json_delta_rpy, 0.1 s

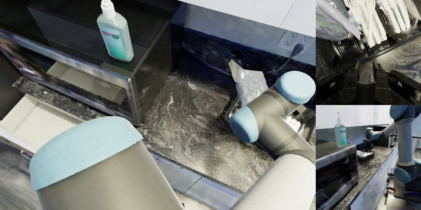R 507 -302 326, 9 -10 -99, -74 -68 0, 24. Camera 158 -32 984, 48 11 -87, 23 -97 0

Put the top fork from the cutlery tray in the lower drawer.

{"arm": {"position": {"x": 0.0, "y": 0.4, "z": 0.4}}}
